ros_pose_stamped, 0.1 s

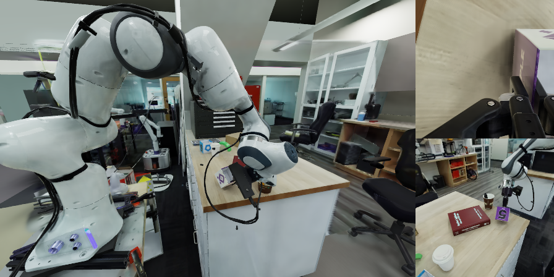R 547 32 50, -14 69 -71, -13 70 71, 9. Camera 214 -476 455, 35 89 -28, 93 -37 -2
pose: {position: {x: 0.5470, y: 0.0323, z: 0.0497}, orientation: {x: 0.087, y: -0.920, z: -0.381, w: 0.042}}
gripper: {position: 0.0095}

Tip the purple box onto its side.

pose: {position: {x: 0.5551, y: 0.0253, z: 0.0328}, orientation: {x: 0.093, y: -0.918, z: -0.383, w: 0.048}}
gripper: {position: 0.0145}
